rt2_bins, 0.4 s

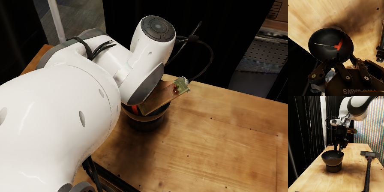R 533 91 156, 17 25 -95, -84 55 -1, 36. Camera 62 -139 834, 56 23 -79, 38 -92 0

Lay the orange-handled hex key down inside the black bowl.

0 128 128 138 128 129 127 65
